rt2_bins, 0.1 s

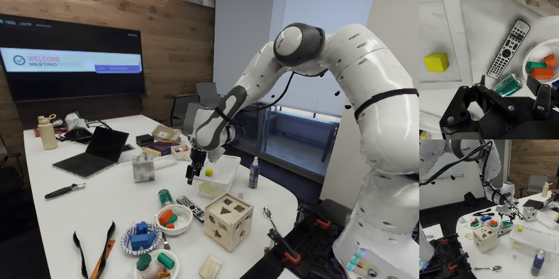R 646 71 159, 12 10 -99, -47 88 4, 81. Camera -15 572 669, 70 -63 -35, -66 -75 3

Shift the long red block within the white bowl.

0 125 139 124 130 125 128 19
